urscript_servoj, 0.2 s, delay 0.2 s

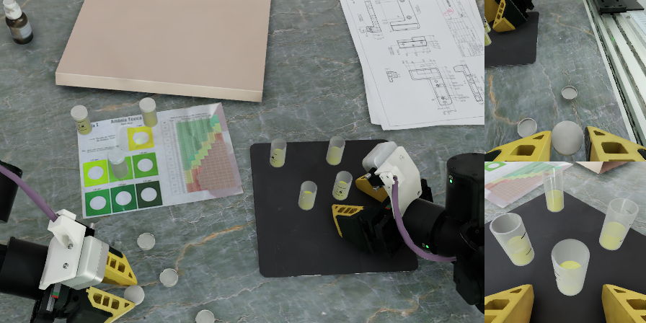R joints 13 102 11 60 -31 -17, 289 -149 15, 59 67 -45, 75 -66 0, 47. L joints -8 68 19 -24 62 72, 136 124 72, -5 -90 -44, -100 6 -1, 22. Camera -112 2 711, 55 -1 -83, 0 -100 1
servoj([0.2282, 1.7866, 0.1961, 1.0429, -0.5453, -0.3041]) # right
rq_move(125) # right
servoj([-0.1337, 1.1814, 0.3309, -0.4245, 1.0904, 1.2543]) # left
rq_move(196) # left

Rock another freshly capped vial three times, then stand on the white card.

servoj([0.2489, 1.8099, 0.2240, 1.0547, -0.5148, -0.2887]) # right
rq_move(255) # left
